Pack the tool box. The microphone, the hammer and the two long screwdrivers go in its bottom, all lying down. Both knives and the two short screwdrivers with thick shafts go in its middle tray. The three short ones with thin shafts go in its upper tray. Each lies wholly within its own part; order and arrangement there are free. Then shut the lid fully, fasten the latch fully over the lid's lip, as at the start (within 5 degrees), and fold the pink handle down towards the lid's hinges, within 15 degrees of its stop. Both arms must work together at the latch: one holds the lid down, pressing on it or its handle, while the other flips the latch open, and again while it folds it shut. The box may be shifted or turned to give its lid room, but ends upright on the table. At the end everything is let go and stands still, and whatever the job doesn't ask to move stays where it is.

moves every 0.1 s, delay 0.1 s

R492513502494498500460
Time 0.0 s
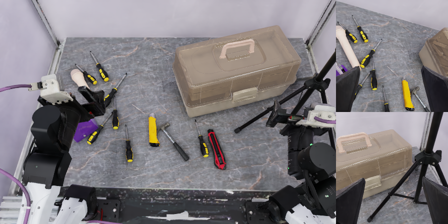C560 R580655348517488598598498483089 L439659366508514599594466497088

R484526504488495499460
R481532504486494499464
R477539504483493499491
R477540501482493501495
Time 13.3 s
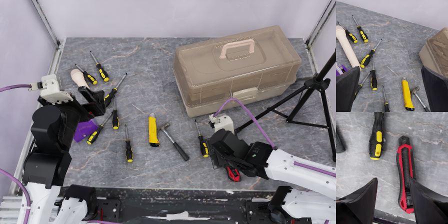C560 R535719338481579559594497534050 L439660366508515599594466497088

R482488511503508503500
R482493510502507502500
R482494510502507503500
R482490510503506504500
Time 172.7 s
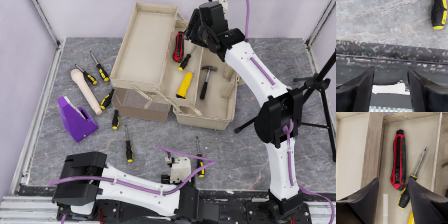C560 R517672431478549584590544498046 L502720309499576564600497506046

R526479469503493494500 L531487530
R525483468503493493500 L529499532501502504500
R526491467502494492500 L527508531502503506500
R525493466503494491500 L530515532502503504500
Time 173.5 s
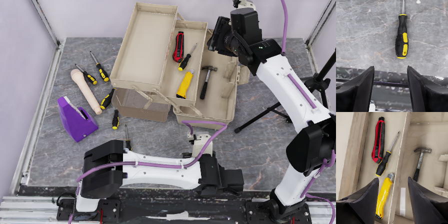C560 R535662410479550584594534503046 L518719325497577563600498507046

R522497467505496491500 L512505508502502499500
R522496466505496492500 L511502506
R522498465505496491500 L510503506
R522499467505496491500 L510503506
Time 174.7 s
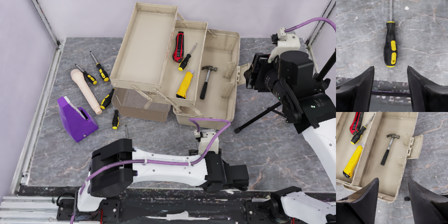C560 R558656374484540590598515511046 L523721327499576565600497505046

R520514470502496490500
R513514480500496491500
R510515484500496492500
R507518487499496492500
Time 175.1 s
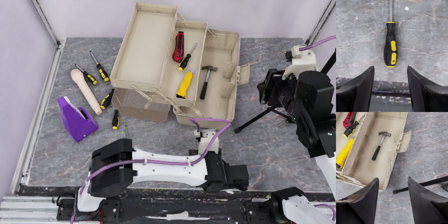C560 R565654364486536592599508512046 L523721327499576565600497505046

R506520487498496493500
R505515488499496494500
R504513492500497495500
R503515495499497495500
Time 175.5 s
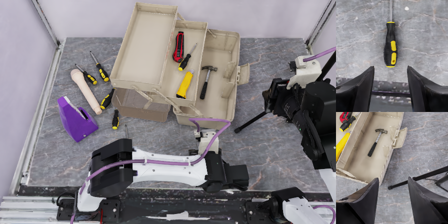C560 R567655358487534593599504513046 L523721327499576565600497505046

R502516496498497495500
R502514497498497495500
R502514497498497495500
R501514498498497496500
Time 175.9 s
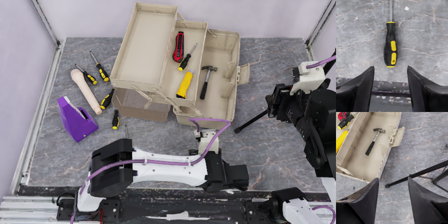C560 R569656355487533594599501513046 L523721327499576565600497505046

R499514501497497496500
R498514503497497497500
R497513505497497497500
R497514506497498497500
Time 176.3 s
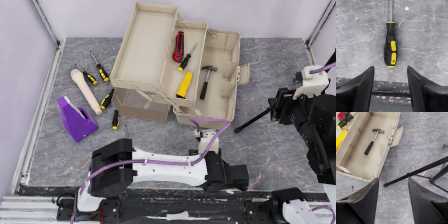C560 R570655353487531594599500513046 L523721327499576565600497505046

R497513506497498497500
R497513506497498497500
R498510506497498498500
R498506505
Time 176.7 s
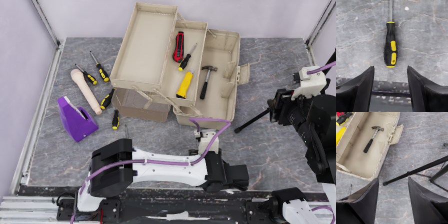C560 R570657353487533593599499514046 L523721327499576565600497505046

R498502504
R499499502
R500497501
R500496501
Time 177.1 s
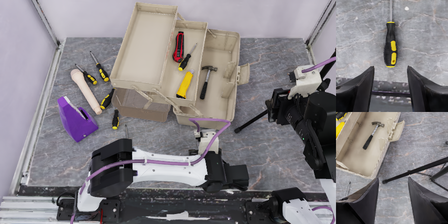C560 R569659354486536592599498516046 L523721327499576565600497505046

R500496501
R500497500
R500498500
hold
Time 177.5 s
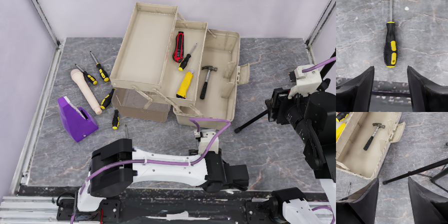C560 R569659355485535593599498516046 L523721327499576565600497505046

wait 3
L500511503500502500500
L500520507500503500500
L499521507500504501500
L498526507500503501500
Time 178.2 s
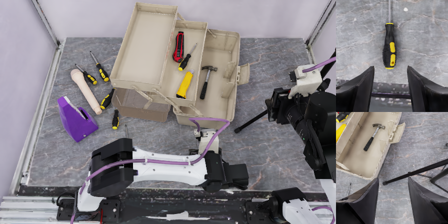C560 R569658355485534593599498516046 L523722329500576565600496505046

L499525505500503501500
L499526505499503501500
L498522503499502502500
L498520503
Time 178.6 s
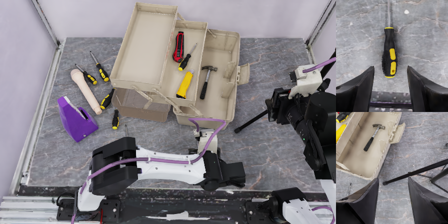C560 R569658355485534593599498516046 L523727331501576565600496503046

L498519501
L497520501
L495521501
L495521501
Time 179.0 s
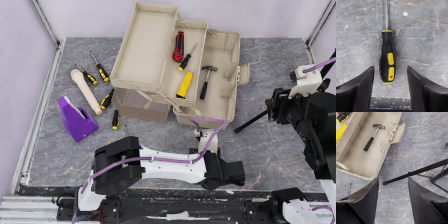C560 R569658355485534593599498516046 L524730332501576565600496503046

L495520501
L495517500
L495514499
L495512498
